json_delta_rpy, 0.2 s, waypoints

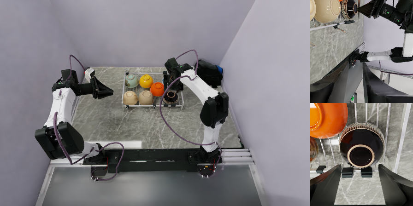R 391 -124 148, 38 1 -93, 1 -100 0, 67. L 299 231 266, 42 -84 -34, 1 -37 93, 26. Camera -123 9 855, 51 -2 -86, -2 -100 2

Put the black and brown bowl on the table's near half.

{"right": {"position": {"x": 1.6, "y": 1.1, "z": -2.3}, "rotation": {"roll": 0.1, "pitch": 0.9, "yaw": 0.5}, "grip": 0.79}, "left": {"position": {"x": -4.4, "y": -5.7, "z": 5.4}, "rotation": {"roll": -3.1, "pitch": 0.3, "yaw": -1.9}}}
